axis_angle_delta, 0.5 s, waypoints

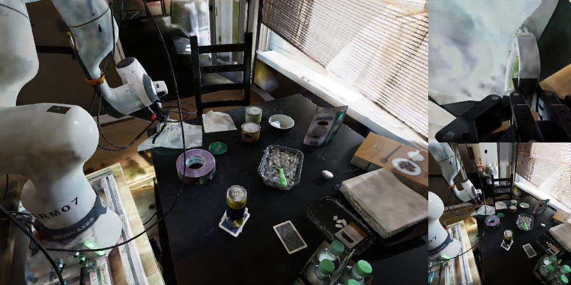R 357 441 72, 29 19 -94, -56 83 0, 16. Camera 155 -401 647, 37 66 -66, 86 -52 -3

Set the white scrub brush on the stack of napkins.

position: 2.1 -4.9 10.4; rotation: -0.03 0.38 -0.92 1.7; gripper: 0.0
